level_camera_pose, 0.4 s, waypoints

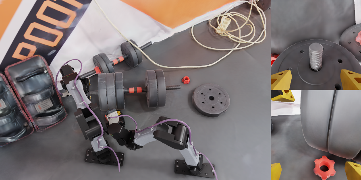R -147 1171 572, -48 30 82, 87 6 49, 80. L -253 1107 692, 22 90 38, -8 -38 92, 62. Camera 1265, 0 84 53, 100 0 0
R463793393452530582587506549080 L437777423522590538492462592062

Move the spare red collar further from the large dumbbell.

R469804393462538584591498542080
